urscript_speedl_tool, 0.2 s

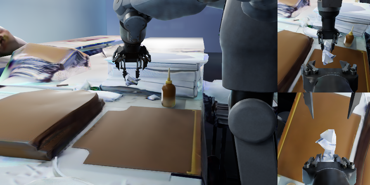R -31 229 1033, 1 99 -13, -100 0 -8, 37. L -28 157 930, -6 67 74, 100 0 7, 81. Camera 398, 0 25 97, 100 1 0

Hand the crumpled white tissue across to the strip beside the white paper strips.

speedl(in_tool([-0.006, -0.007, -0.019, 0.00, 0.04, 0.07]), a=5) # right
rq_move(183) # right
speedl(in_tool([0.020, 0.009, 0.014, -0.07, -0.02, 0.01]), a=5) # left
rq_move(52) # left
